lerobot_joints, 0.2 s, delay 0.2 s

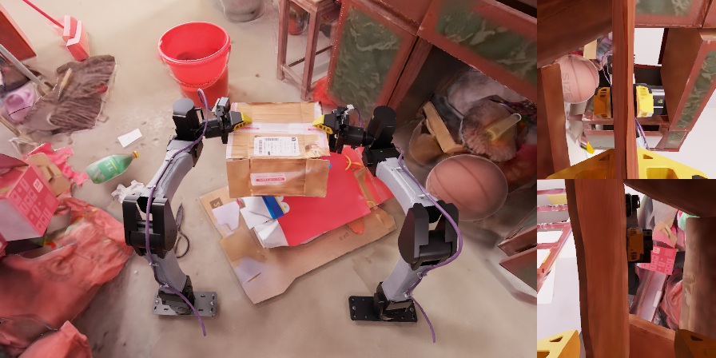R joints 9 104 84 20 -72 93, 430 -86 358, 17 99 0, -5 1 -100, 47. L joints -5 107 89 16 71 -90, 458 112 362, 24 -97 -1, 3 -1 100, 3. Camera -115 21 966, 53 3 -85, 3 -100 -2
{"right_j1.pos": 8.7, "right_j2.pos": 104.1, "right_j3.pos": 83.7, "right_j4.pos": 20.1, "right_j5.pos": -71.7, "right_j6.pos": 92.6, "right_grip.pos": 51, "left_j1.pos": -5.2, "left_j2.pos": 106.5, "left_j3.pos": 89.1, "left_j4.pos": 15.7, "left_j5.pos": 71.2, "left_j6.pos": -89.8, "left_grip.pos": 3}

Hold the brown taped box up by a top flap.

{"right_j1.pos": 9.5, "right_j2.pos": 104.1, "right_j3.pos": 83.9, "right_j4.pos": 20.1, "right_j5.pos": -70.8, "right_j6.pos": 92.1, "right_grip.pos": 13, "left_j1.pos": -5.2, "left_j2.pos": 106.5, "left_j3.pos": 89.1, "left_j4.pos": 15.7, "left_j5.pos": 71.2, "left_j6.pos": -89.8, "left_grip.pos": 0}
